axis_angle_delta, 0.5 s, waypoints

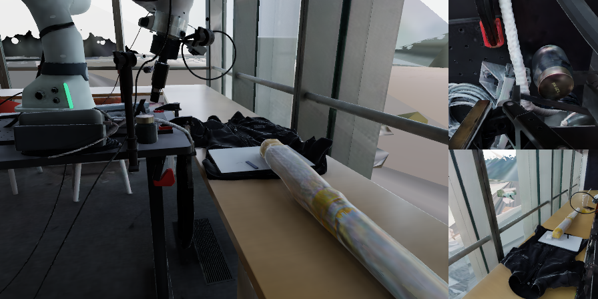R 254 -195 224, -26 0 -96, -2 -100 0, 67. Camera 243 -1041 357, 23 92 -32, 97 -24 1

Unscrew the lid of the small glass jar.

position: -1.6 -1.3 -4.6; rotation: -0.01 0.83 0.56 11.7; gripper: 6.8
